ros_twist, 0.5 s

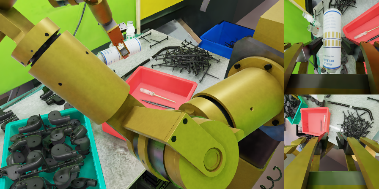R 314 -185 327, 4 39 -92, 36 -87 -35, 24. L 493 100 199, 30 -51 -80, -89 16 -44, 56. Camera -78 635 670, 48 -56 -67, -76 -65 1

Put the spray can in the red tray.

right_twist: {linear: {x: 0.000, y: 0.000, z: 0.000}, angular: {x: 0.00, y: 0.00, z: 0.00}}
right_gripper: {position: 0.025}
left_twist: {linear: {x: -0.109, y: 0.042, z: 0.027}, angular: {x: 0.06, y: 0.04, z: -0.12}}
left_gripper: {position: 0.045}
